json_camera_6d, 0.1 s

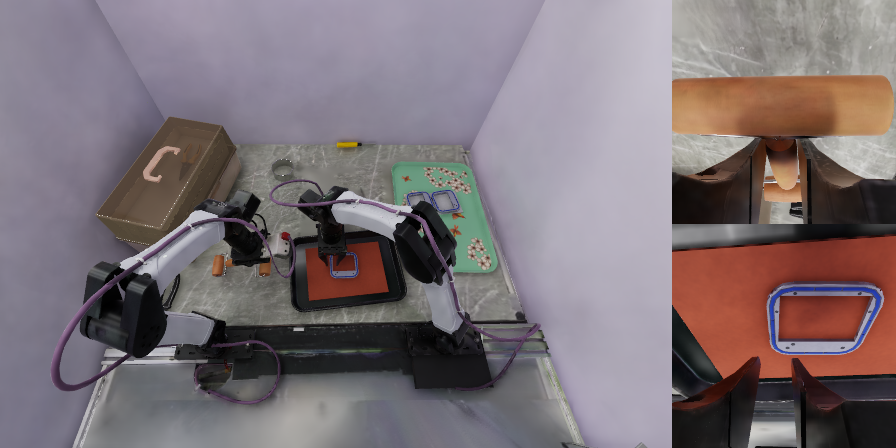R -12 109 876, -2 51 86, 100 -4 4, 28. L -239 100 828, 23 49 84, 5 86 -51, 23. Camera 862, 2 -50 -86
{"right": {"position": [-0.012, 0.109, 0.876], "rotation": [-0.057, -0.856, 0.513, 0.998, -0.040, 0.044], "gripper": 0.028}, "left": {"position": [-0.239, 0.100, 0.828], "rotation": [0.972, -0.158, -0.171, 0.050, 0.859, -0.509], "gripper": 0.023}}

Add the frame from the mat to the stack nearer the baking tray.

{"right": {"position": [-0.014, 0.112, 0.888], "rotation": [-0.058, -0.857, 0.512, 0.998, -0.041, 0.045], "gripper": 0.028}, "left": {"position": [-0.239, 0.100, 0.828], "rotation": [0.972, -0.158, -0.171, 0.050, 0.859, -0.509], "gripper": 0.000}}
